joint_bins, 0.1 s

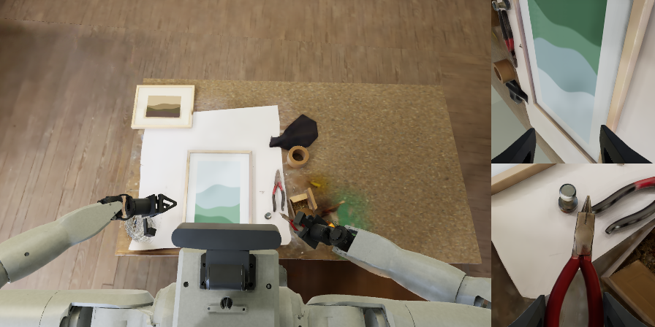R joints 13 -89 39 134 -44 -20 2, 285 -222 94, 30 52 -80, 88 -48 2, 40. L joints 6 89 -49 -123 -58 -25 -3, 341 249 128, 22 -73 -65, -2 66 -75, 46. Camera 75 -28 1284, 35 1 -94, 4 -100 0

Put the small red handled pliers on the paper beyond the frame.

121 138 126 127 133 117 135 0 128 128 128 128 128 128 128 132
